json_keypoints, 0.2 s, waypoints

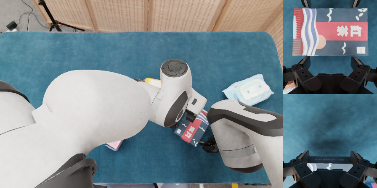R 335 -228 68, 17 32 -93, -89 46 -1, 85. L 390 -121 71, -11 -23 -97, -89 46 -1, 85. Camera 157 4 855, 36 5 -93, 13 -99 0
{"right": {"points": [315.2, -265.8, 179.6, 382.1, -251.9, 67.8, 288.9, -203.7, 67.3]}, "left": {"points": [402.4, -93.6, 187.6, 343.0, -97.1, 70.9, 436.3, -145.1, 72.0]}}

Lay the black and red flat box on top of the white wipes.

{"right": {"points": [334.5, -282.5, 199.3, 401.4, -266.5, 87.8, 308.2, -218.3, 88.2]}, "left": {"points": [416.1, -120.8, 205.8, 355.8, -124.6, 89.5, 449.2, -172.4, 90.0]}}
